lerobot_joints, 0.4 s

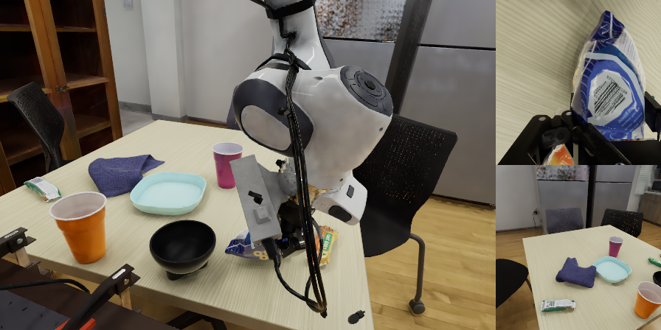R joints -29 35 -7 -127 68 148 -49, 434 -261 66, 30 31 -90, 71 56 43, 62. Camera -2 -345 421, 86 28 -43, 33 -94 5
{"j1.pos": -29.0, "j2.pos": 34.5, "j3.pos": -7.3, "j4.pos": -127.2, "j5.pos": 68.1, "j6.pos": 148.3, "j7.pos": -49.0, "grip.pos": 71}

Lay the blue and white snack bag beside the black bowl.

{"j1.pos": -33.5, "j2.pos": 29.3, "j3.pos": -7.3, "j4.pos": -134.5, "j5.pos": 72.1, "j6.pos": 148.5, "j7.pos": -59.4, "grip.pos": 25}
